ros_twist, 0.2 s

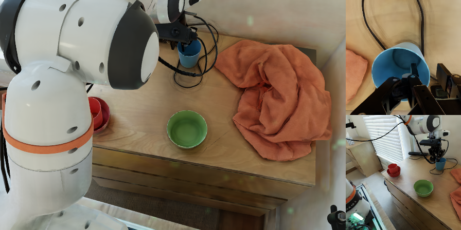R 631 -46 72, -3 -16 -99, 6 98 -16, 33. Camera 2 -202 957, 40 11 -91, 27 -96 0

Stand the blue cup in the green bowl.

twist: {linear: {x: -0.003, y: 0.002, z: 0.000}, angular: {x: 0.02, y: -0.01, z: -0.03}}
gripper: {position: 0.000}
